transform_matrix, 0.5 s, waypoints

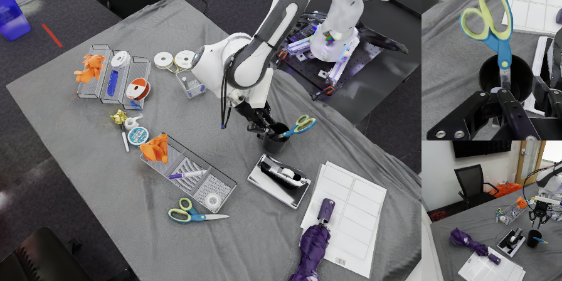R 504 126 147, -36 63 -68, 86 51 2, 33. Camera 955 340 950, -30 -34 -89, -75 66 0
matrix: -0.361 0.859 -0.362 0.504 0.580 0.511 0.635 0.126 0.730 0.019 -0.683 0.147; gripper: 0.033

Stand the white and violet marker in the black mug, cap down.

matrix: -0.713 0.691 -0.122 0.676 0.654 0.717 0.240 0.068 0.253 0.091 -0.963 0.121; gripper: 0.032
